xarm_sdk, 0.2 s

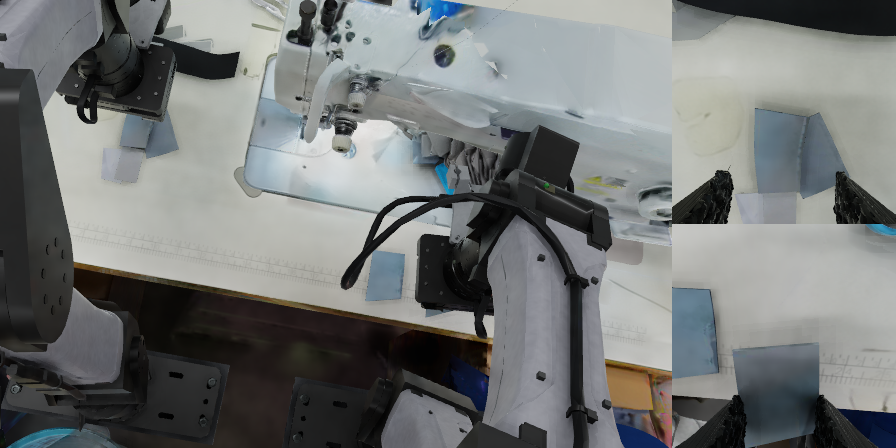R 155 -176 47, -1 0 -100, 9 -100 0, 35. L 295 193 54, 14 0 -99, 1 -100 1, 52. Camera -3 -2 708, 30 -7 -95, 17 -98 12
right.set_servo_cartesian([155.4, -176.2, 46.7, 179.8, 0.5, 4.9])
right.set_gripper_position(317)
left.set_servo_cartesian([294.7, 193.4, 54.4, 179.7, -7.8, 0.5])
left.set_gripper_position(467)

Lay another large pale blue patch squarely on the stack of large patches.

right.set_servo_cartesian([156.4, -171.5, 45.8, 179.8, 0.5, 4.2])
right.set_gripper_position(291)
left.set_servo_cartesian([290.9, 195.0, 43.5, 180.0, -7.6, 0.0])
left.set_gripper_position(424)
